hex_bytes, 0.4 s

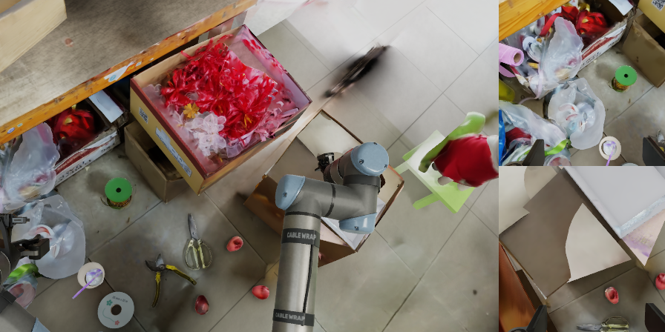R 466 961 399, 8 98 17, 22 15 -96, 88. L -279 923 188, -5 88 48, 99 0 11, 87. Camera 1525, 23 89 40, 97 -25 0

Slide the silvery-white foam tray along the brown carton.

BF37F1A9D6E37B6D5E00080080080080080080000C
